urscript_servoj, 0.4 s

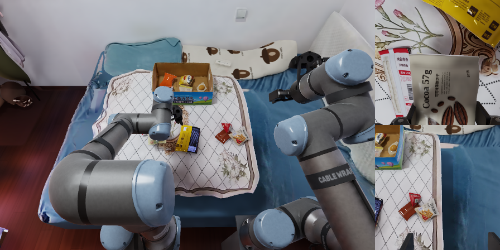R joints -73 -54 -111 -78 81 15, 377 -325 415, 46 -2 -89, -1 -100 2, 88. L joints -92 -93 -124 -49 102 69, 452 168 98, 8 21 -98, -94 -32 -14, 70. Camera -102 20 988, 56 0 -83, -2 -100 -1
servoj([-1.2690, -0.9496, -1.9408, -1.3674, 1.4158, 0.2672]) # right
rq_move(0) # right
servoj([-1.6028, -1.6233, -2.1651, -0.8495, 1.7815, 1.2045]) # left
rq_move(52) # left

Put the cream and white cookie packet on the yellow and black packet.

servoj([-1.6992, -1.7305, -2.0894, -0.8543, 1.7334, 0.6085]) # left
rq_move(53) # left
